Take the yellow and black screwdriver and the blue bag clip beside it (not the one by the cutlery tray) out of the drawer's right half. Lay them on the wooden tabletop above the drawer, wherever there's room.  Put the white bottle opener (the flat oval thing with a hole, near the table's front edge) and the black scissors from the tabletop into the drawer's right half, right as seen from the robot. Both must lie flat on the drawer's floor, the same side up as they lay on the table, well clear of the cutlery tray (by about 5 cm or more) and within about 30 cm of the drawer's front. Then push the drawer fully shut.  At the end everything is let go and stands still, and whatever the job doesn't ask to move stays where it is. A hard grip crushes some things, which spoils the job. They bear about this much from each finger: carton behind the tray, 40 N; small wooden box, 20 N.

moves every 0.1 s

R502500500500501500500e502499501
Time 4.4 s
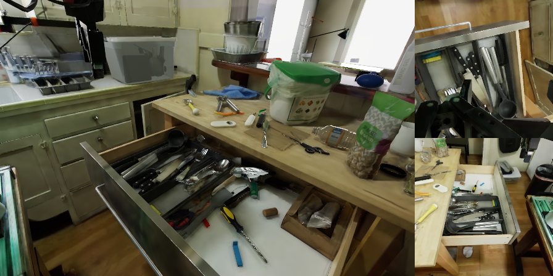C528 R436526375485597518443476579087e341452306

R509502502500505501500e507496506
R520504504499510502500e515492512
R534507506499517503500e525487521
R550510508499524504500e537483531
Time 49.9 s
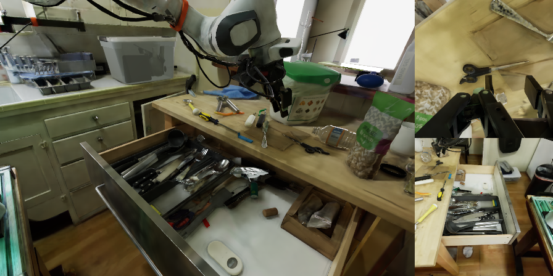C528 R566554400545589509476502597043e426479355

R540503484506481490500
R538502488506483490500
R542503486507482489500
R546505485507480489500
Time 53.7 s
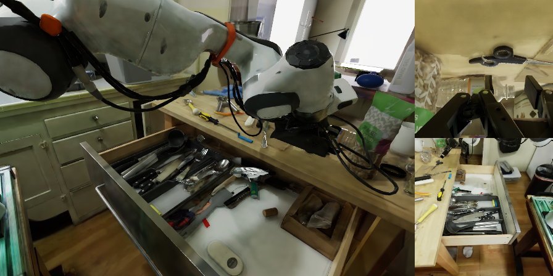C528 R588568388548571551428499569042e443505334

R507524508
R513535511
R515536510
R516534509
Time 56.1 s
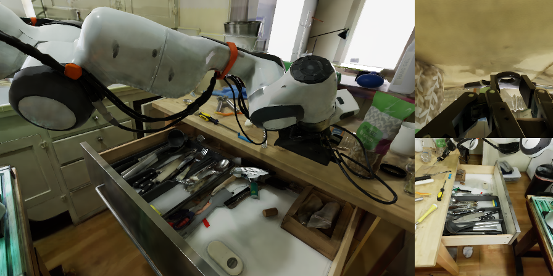C528 R593573389549571550429499570031e445517338

R485475498
R487483501
R489488502
R491489503
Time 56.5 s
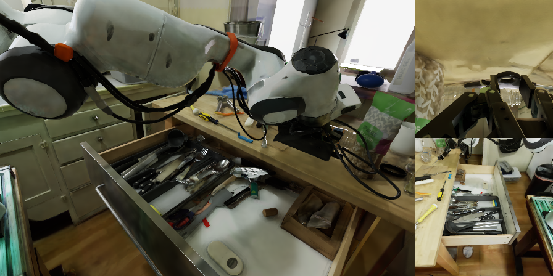C528 R591570388548572550428499570031e444511336

R492488503
R491490504
R488496506
R487506509500498503490
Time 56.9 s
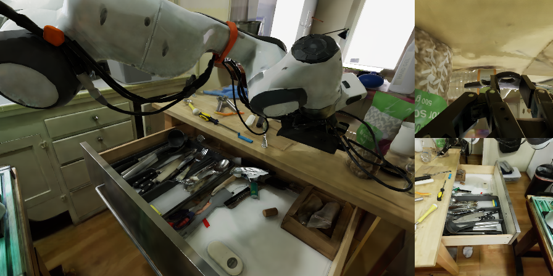C528 R592563386551570550428502570031e443507335

R488515510500498503490
R491518508499499503490
R495515505
R499508502
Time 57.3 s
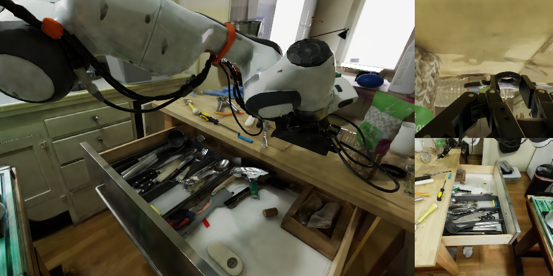C528 R589567389548571551427500569031e443505334

R502502500
R503498499
R503498499
R503498499
R503498499
R503499499
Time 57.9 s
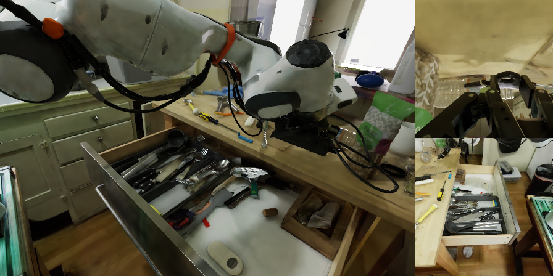C528 R589567389548571551427500569031e443505334

R502500499
R502501500
R501502500
R501502500
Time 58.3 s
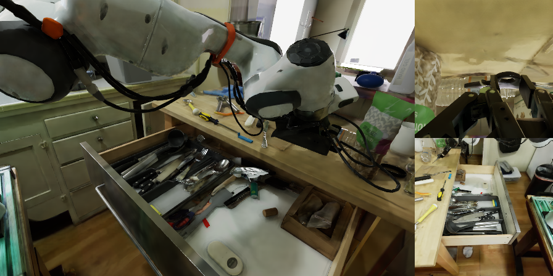C528 R589567388549571551428500569031e443505334

R501502501
R500502501
R500502501
R500502500
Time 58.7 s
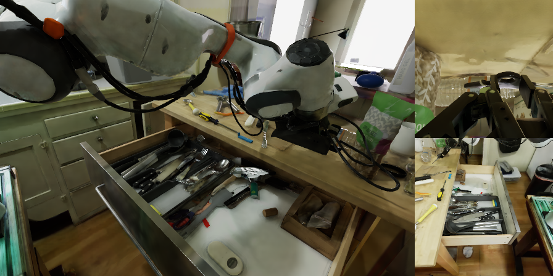C528 R589567389549572550428501569031e443505335

hold
hold
hold
hold
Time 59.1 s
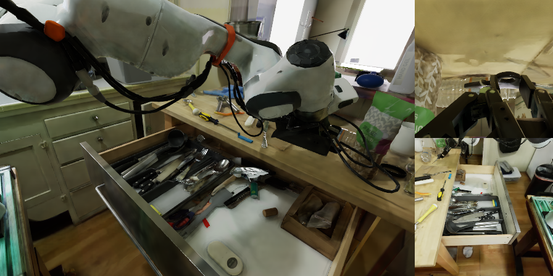C528 R589567388549572550428501569031e443506335

hold
hold
R498500497501502500490
R496500493500504500490
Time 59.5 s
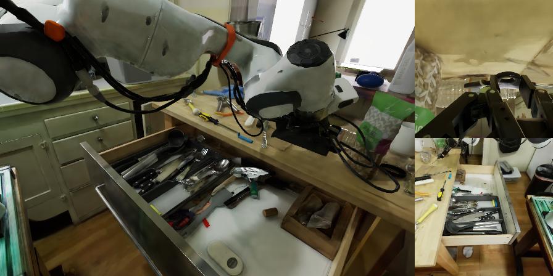C528 R589567388548572550428500570031e443505335

R491499482500510500490
R485499471500516500490
R477498460499521501490
R468496453499524502490
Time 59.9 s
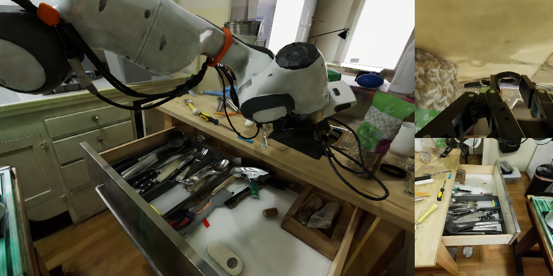C528 R590568382556571543439500579031e442501334

R468496461499519502490
R464495458499520502490
R462496456499522502490
R467498464499518502490
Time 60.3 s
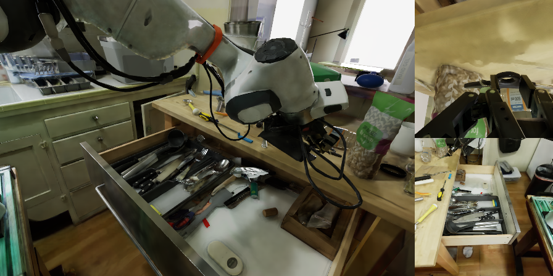C528 R585567372562572531455500590031e437490334

R465498461499520502490
R463497457499522501490
R468497464499518501490
R465497461500520501490
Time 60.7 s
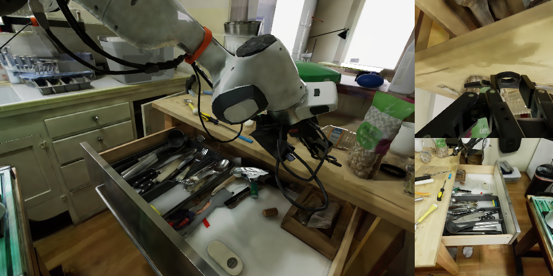C528 R581567363566573519472500596031e433483338

R464496457500522501490
R468497463500518501490
R466498461500520500490
R464498458501522500490
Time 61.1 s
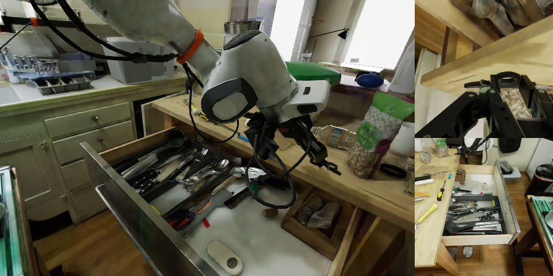C528 R576566353567574506490501600030e429478344

R468500463501518500490
R466502461501520500490
R465504456502522500490
R469505462501518500490
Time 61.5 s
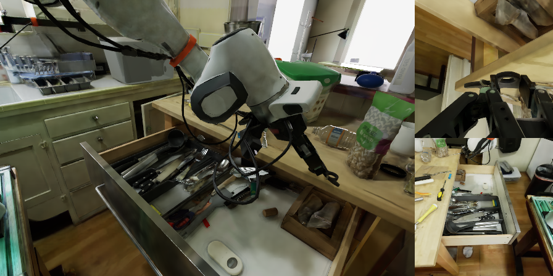C528 R572565345567574494507501600030e425476351

R467509460502519500490
R467514457502522501490
R471515462502518501490
R471522460501519501490
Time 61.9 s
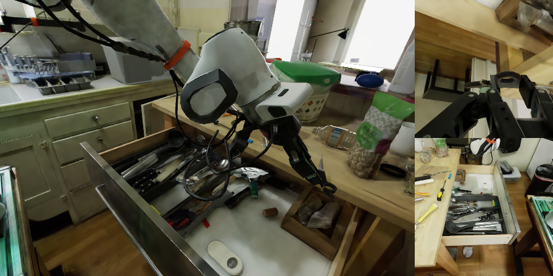C528 R566566336565574482527500596030e422476359

R471529459501521501490
R473529461501519502490
R474535461501519502490
R475540461501519502490
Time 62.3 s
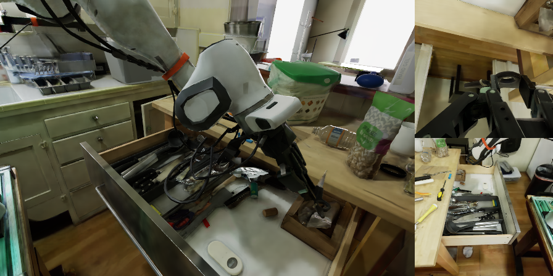C528 R561572328561574472542500591030e421480366

R474543459501520502490
R476548460500518502490
R477552463500517501490
R479555465500516501490
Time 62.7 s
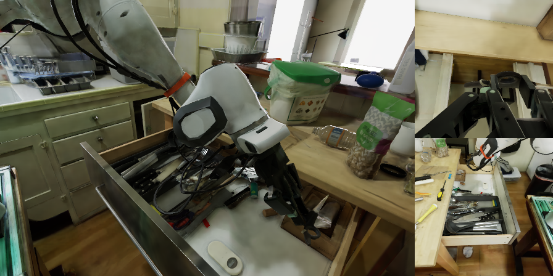C528 R557583322555575463556500583030e423488371

R482543471500513501490
R486542473500511501490
R488544475500510501490e513527502
R488549475501510501490
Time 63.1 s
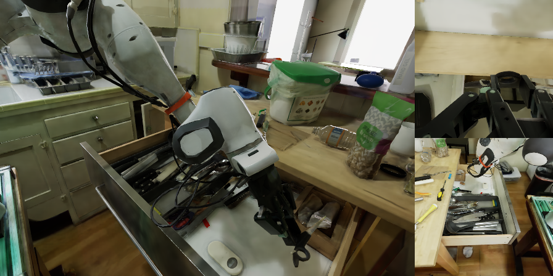C528 R555594318552575458563500577030e426496375

R489542476501509501490
R490546477501507501490
R491549479501507501490
R492555479502507501490
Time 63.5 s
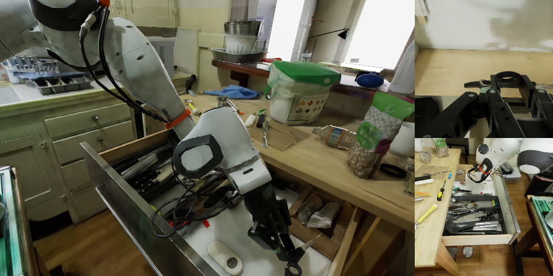C528 R553605317549574454568501574030e428504376

R492545479502506501490
R493548480502504501490
R494549481502504500490
R494542482503503500490
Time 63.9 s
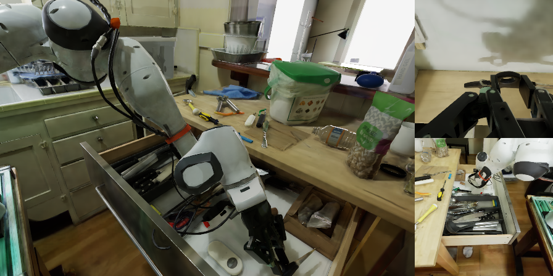C528 R553617316547575453569502572030e430512376

R495537482502503499490
R495532482502502499490
R496525483502502499490
R495521483502502499490
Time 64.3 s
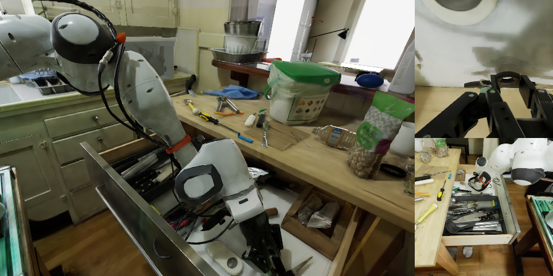C528 R553625316546575453569503572030e432518376

R495515483503503498490
R494511482503503498490
R493509482503503499514
R493508482503502499513
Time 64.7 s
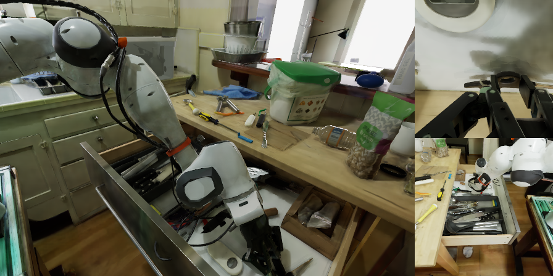C528 R553626316547575453570502572033e432520375

R493508483503502499513
R492508483502502499508
R491501486
R490492492
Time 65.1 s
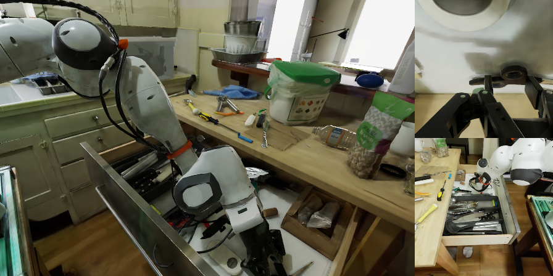C528 R553627313547575453571500571043e433520373

R486475501502498503500
R482460508504496505500
R476445510509491510460
R470436511512487515460
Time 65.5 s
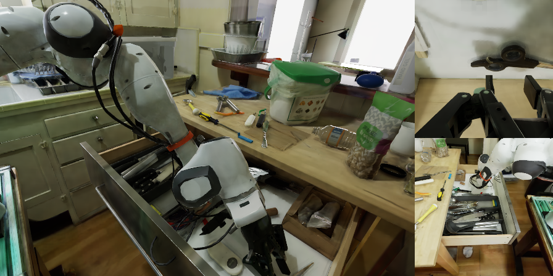C528 R552619312547576456568500574036e433510371

R464434509514483518460
R459435506515480519468
R453439505514478519478
R448445505512476519488
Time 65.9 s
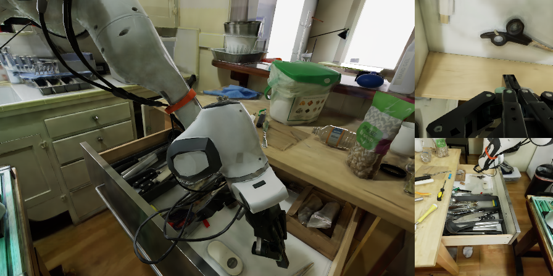C528 R548600310543586472554500584001e429485356

R444451505510474518500
R441457505508473517500
R440463503506472515500
R439466500504472514500
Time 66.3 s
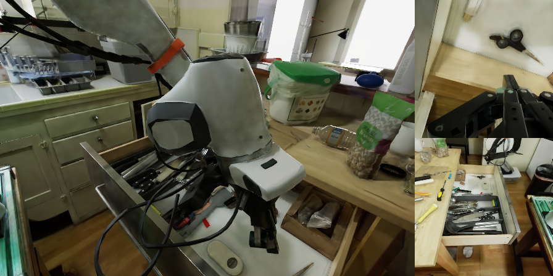C528 R538586307537592487532500595000e420467342

R441470499503473513500
R443473499503475513500
R452481502502480511500
R459488505502485509500
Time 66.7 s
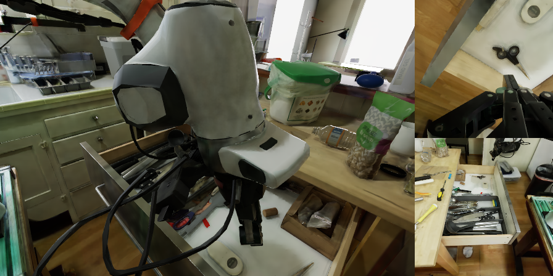C528 R528576304531595496511501599000e410459334

R468497508502490507500
R474504509501494506500
R478508508501496506500
R481509507501497505500
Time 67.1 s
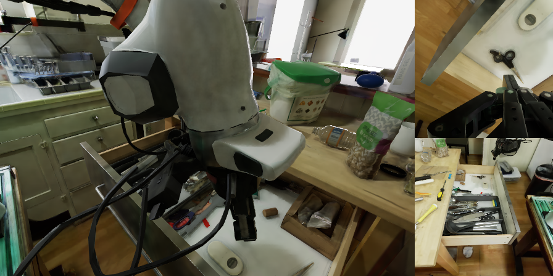C528 R525574304530595498506500600000e407457333

R482508506501498505500
R482507506501498505500
R485505505501499504500
R489502504
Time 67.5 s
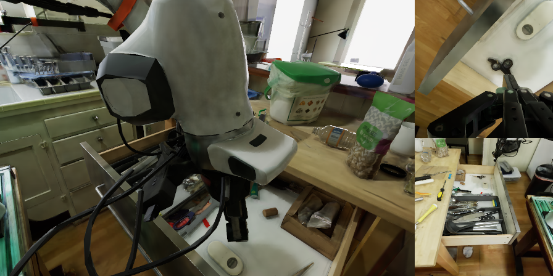C528 R522576306527596499504500600000e407456333

R494499502
R497499501
hold
hold
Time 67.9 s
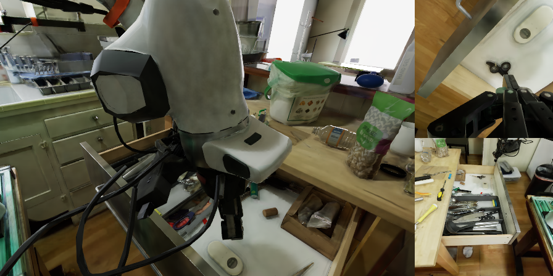C528 R520576306526597500504499600000e405456332

hold
R502501500
R502501500
R502501500
R502501500
R502501500
R502501500
R500502499499499500500e501501500
R494504498500497501500e499499498
R485508496500493501500e495497494
R473513494501489502500e490495490
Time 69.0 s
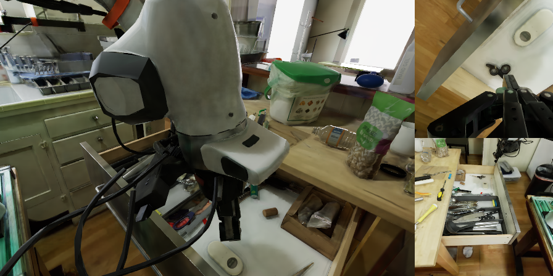C528 R519578306525597500501500600000e405455332

R462516493502485502500e484491486
R452515492503481500500e477488483
R446513494504479499500e471486482
R441511495503477497500e466484483
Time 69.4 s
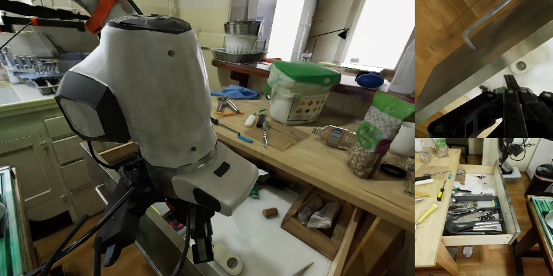C528 R506584303520598506484497599000e402454328

R439509497502476496500e463484485
R438508498501476495500e461484489
R439507498499476495500e461485492
R441506498498477495500e462487496
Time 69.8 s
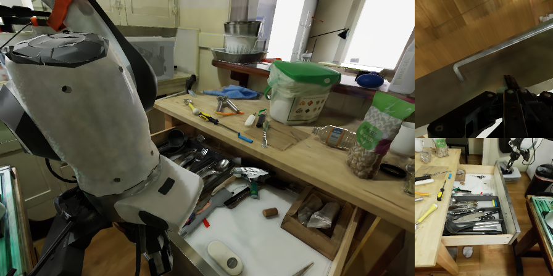C528 R489589303518598513461495592000e394450324

R446505498498479495500e465488499
R453503498498482495500e469490501
R463501497497486495500e474492503
R475499497497491495500e480494503
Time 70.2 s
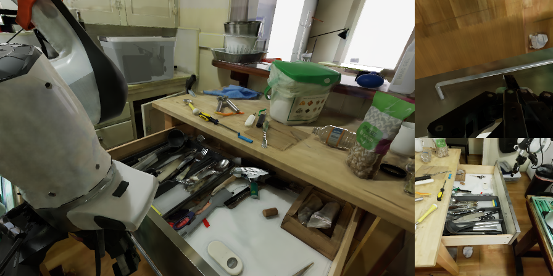C528 R475592303516598515446496584000e387448324

R486497498498495495500e485496503
R494496498499497496500
R498496497499498496500
R500496496499499496500
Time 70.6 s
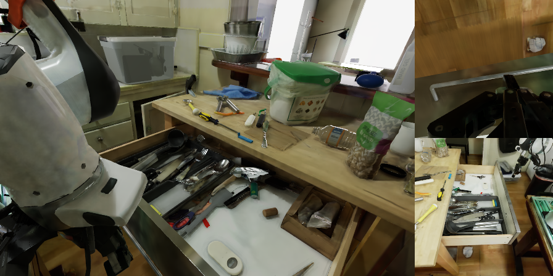C528 R472592303517597515443497582000e385447324

R500497496499500496500
R500497496499500497500
R500497496
R500497497
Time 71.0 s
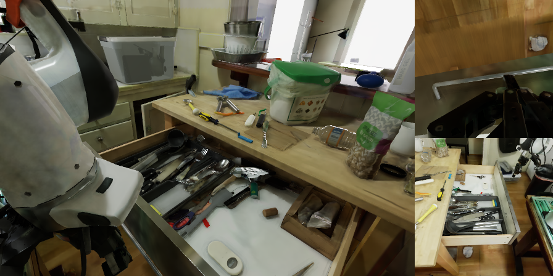C528 R473591302519597515442499582000e384447324

R500498499
hold
hold
hold
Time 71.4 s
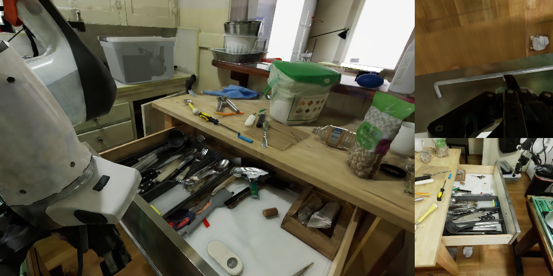C528 R472590302519597514442499582000e384447324

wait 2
R501507500500499500500
R502514501500497500500
R503528502500494500500
R504542502499491501500
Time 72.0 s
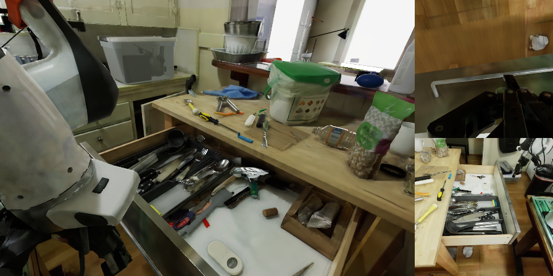C528 R472593303520597515440500580000e386448324

R505546502499491501500
R508552502499490502500
R512554501500490501500
R514553500500490501500
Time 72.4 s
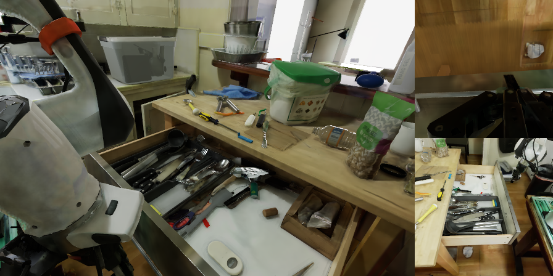C528 R471605305518597516432500574000e397452322

R519548504500491501500
R523542509500493501500
R528530515500495500500
R530520519501497499500
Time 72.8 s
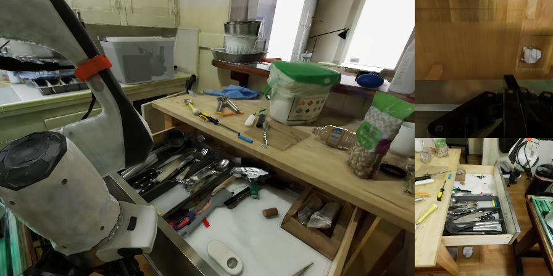C528 R475615308516597518427500569000e407458320

R532512521
R532508523
R535506528502500498500
R542505536503501498500
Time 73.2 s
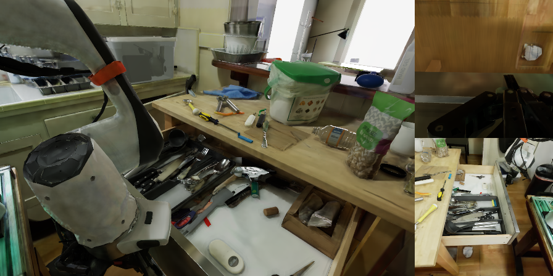C528 R480616312517597518426500568000e411460321

R547504541504501497500
R552503547504501497500
R555503550505501496500
R556502551505501496500
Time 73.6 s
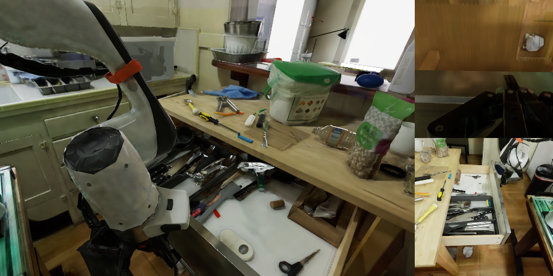C528 R488616321519596521426500567000e414462323

R547503541504501497500
R547502541504501497500
R546502541504501497500
R548502542505502496500
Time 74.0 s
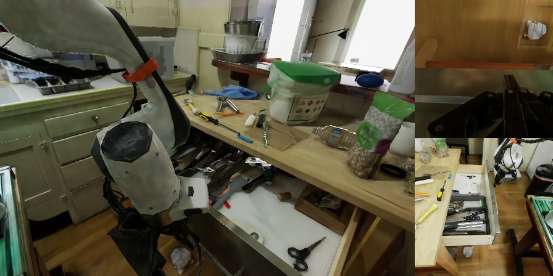C528 R497616331521595524426500567000e418465325

R542502536504502497500
R545502538504502496500
R547502541504502496500
R550501544504502496500
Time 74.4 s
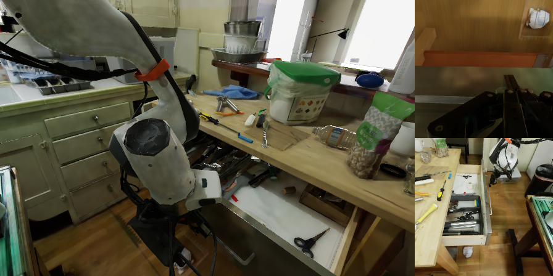C528 R504616339524593526426500567000e421467327

R545501538504501497500
R547501541504501496500
R549501542504501496500
R551501545505501496500
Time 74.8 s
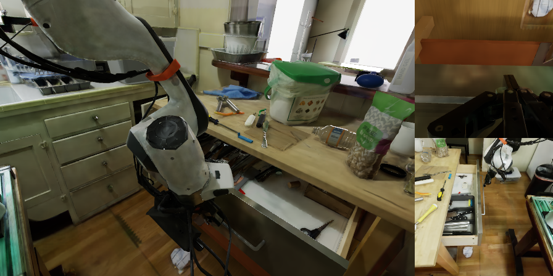C528 R512616348526592529426500567000e424471329

R545501538504501496500
R547501540504501496500
R548501542504501496500
R551501545504502496500
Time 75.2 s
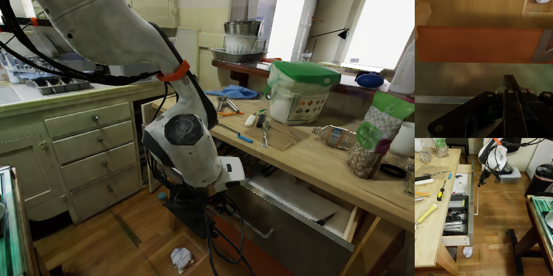C528 R520616356528590532426499567000e427474331

R545501538503501497500
R547501540503501496500
R548501541503501496500
R551501544503501496500
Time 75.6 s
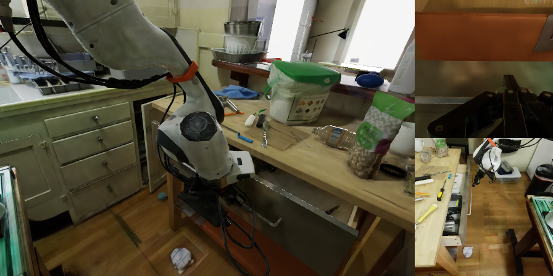C528 R529616365531589534427499568000e431479334

R544501537503500497500
R546501539503500497500
R545501538503500497500
R544501536503500497500
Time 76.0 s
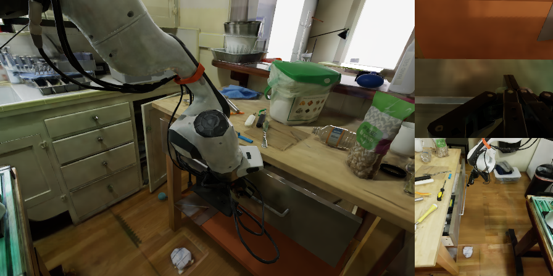C528 R537616374533587536427500568000e433484338

R540502532502500498500
R537502529
R533502525502499498500
R530502521
